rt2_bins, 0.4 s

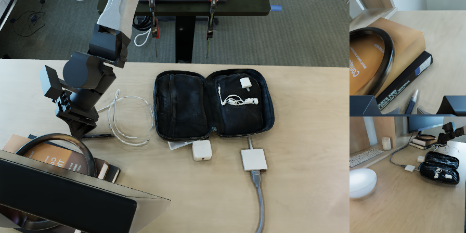R 633 -304 16, 56 -66 -51, -82 -50 -27, 29. Camera 862 -41 565, -46 0 -89, -1 100 0

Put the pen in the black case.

0 128 127 128 128 128 128 228
